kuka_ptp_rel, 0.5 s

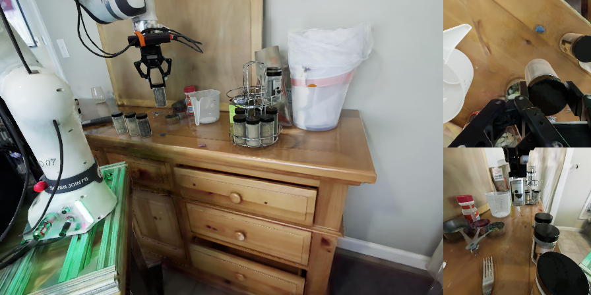R joints 26 -20 24 -141 8 120 -39, 272 330 188, -2 -1 -100, -99 10 2, 45. Camera 227 -597 354, 26 85 -46, 94 -33 -9

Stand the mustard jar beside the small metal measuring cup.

PTP_REL {A1 0.89, A2 0.04, A3 -0.86, A4 -0.26, A5 -0.45, A6 0.38, A7 0.35}
GRIP(4.9)
